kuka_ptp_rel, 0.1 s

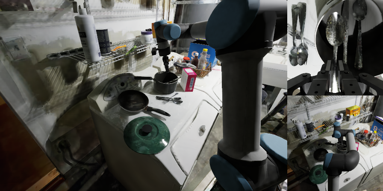R joints -200 -64 75 -95 -103 -65, 634 -152 188, -17 -18 -97, 72 -70 0, 8. Camera 84 481 537, 65 -50 -57, -61 -79 1

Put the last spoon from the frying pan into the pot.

PTP_REL {A1 0.00, A2 -0.07, A3 0.10, A4 -0.12, A5 0.11, A6 -0.06}
GRIP(0.0)
